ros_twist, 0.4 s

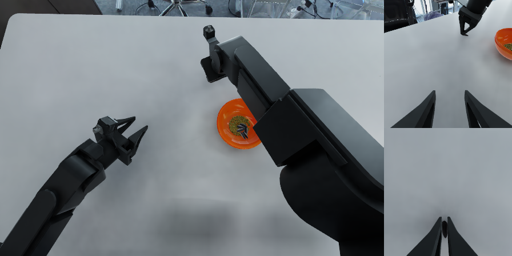R 648 -48 25, 26 10 -96, 41 -91 2, 7. L 453 165 100, 72 -51 -47, -58 -81 0, 39. Camera 349 22 552, 21 1 -98, 1 -100 0

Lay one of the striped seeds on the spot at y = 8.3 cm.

right_twist: {linear: {x: -0.001, y: -0.001, z: -0.001}, angular: {x: 0.00, y: 0.00, z: 0.00}}
right_gripper: {position: 0.006}
left_twist: {linear: {x: 0.000, y: 0.000, z: 0.000}, angular: {x: 0.00, y: 0.00, z: 0.00}}
left_gripper: {position: 0.040}
